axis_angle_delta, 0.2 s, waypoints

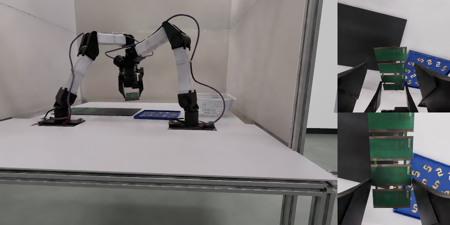R 238 29 116, 72 14 -69, 24 -97 6, 79. L 356 56 179, 36 5 -93, 21 -98 2, 94. Camera -890 -273 226, 98 8 -18, 8 -100 0

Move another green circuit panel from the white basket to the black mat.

right position: 0.7 0.1 1.4; rotation: 0.10 -0.79 -0.60 3.3; gripper: 7.3
left position: 0.0 -0.1 0.0; rotation: -0.99 -0.02 0.11 0.5; gripper: 9.5
